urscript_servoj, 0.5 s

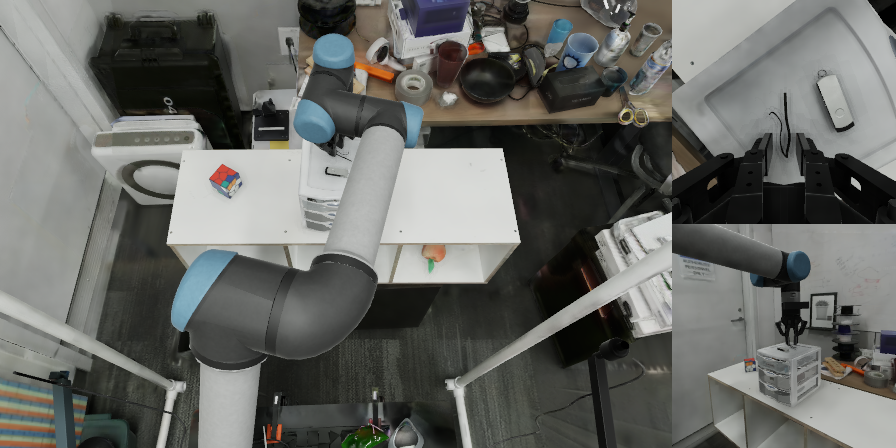R joints -195 -53 61 -99 -90 111, 753 -68 201, 0 0 -100, -81 59 0, 23. Camera 89 -74 1116, 45 1 -89, 0 -100 -1
servoj([-3.4106, -0.9191, 1.0689, -1.7207, -1.5712, 1.9347])
rq_move(186)

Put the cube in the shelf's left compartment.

servoj([-3.4042, -0.9192, 1.0128, -1.6618, -1.5711, 1.9407])
rq_move(61)
